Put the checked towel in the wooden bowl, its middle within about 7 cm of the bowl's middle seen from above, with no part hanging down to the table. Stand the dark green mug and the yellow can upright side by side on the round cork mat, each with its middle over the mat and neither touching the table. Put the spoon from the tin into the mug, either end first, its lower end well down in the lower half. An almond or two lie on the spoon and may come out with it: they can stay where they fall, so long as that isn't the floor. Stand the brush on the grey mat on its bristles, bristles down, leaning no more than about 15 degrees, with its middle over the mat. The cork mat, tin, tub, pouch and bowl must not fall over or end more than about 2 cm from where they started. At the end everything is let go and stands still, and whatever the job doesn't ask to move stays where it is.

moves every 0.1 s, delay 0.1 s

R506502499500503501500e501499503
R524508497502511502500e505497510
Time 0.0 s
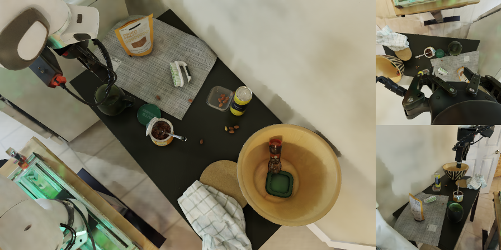C572 R439686347517598498430514570089e379608239

R550517492504524504500e512494521
R581528483506538506500e522490532
R608541470507552507500e534488541
R626553451508563508500e547488546
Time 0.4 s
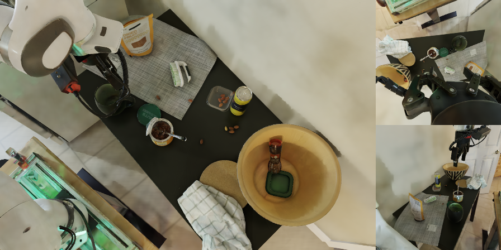C572 R454691342514599498449509586089e382606243

R593543462506547506500e540491535
R596549445506552506500e547494532
R599554424505561505500e554497527
R575539439504549503500e541499518
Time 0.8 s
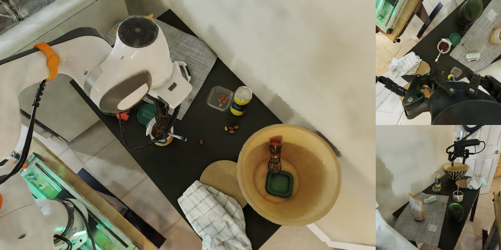C572 R489707323505600499511501599089e395604254

R581548414504555503500e551501514
R577554395503561502500e556504509
R558541418502548501500e544504505
R553547400501550502500e549507501
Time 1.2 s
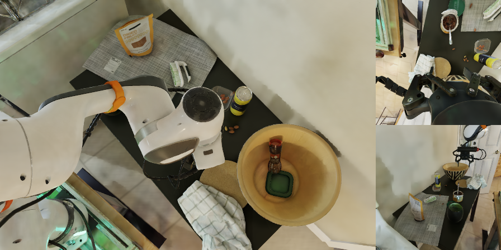C572 R512722293501600501563499578089e408604257

R542548394500552501500e549509496
R535549387500553501500e548510492
R525544395499546501500e543511490
R516532426499533500500e532509492
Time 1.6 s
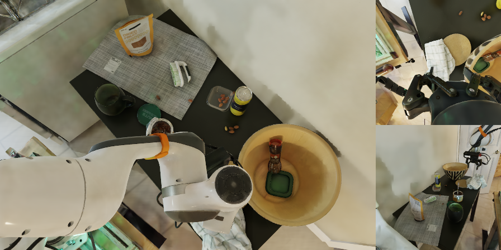C572 R520735264499600501590500543089e419606256

R512517464499520500500e520506495
R510505491500510499500
R509499505500505499500
R508497506
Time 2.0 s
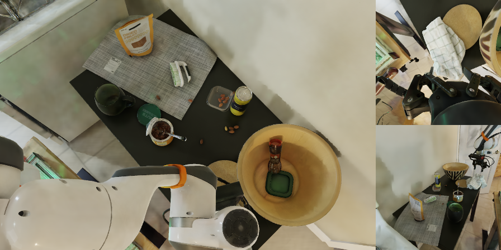C572 R522742249498600500597502522089e426608254

R506497503
R505498500
R504498498
R503499498
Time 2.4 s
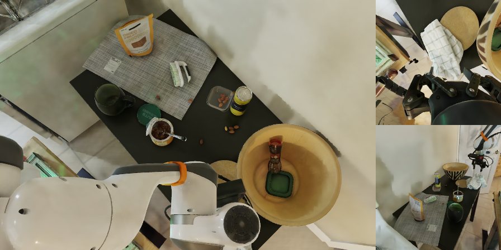C572 R523741250499600500598501521089e426608254

hold
hold
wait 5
R501506502503499496500
R502512504505499493500
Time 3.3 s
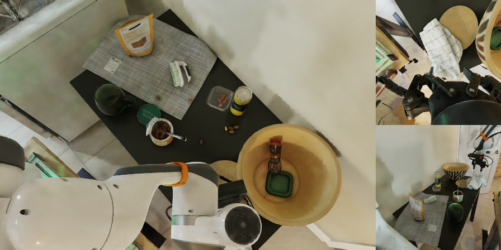C572 R524741250500600500598500520089e427608254

R501527505506499492500
R499540505506499493500
R497534504504499496500
R497537503503499498500
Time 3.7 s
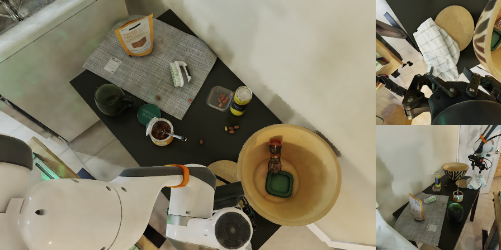C572 R526747251507600504598493520089e430609254

R499535503
R500533502
R500531502
R501526501
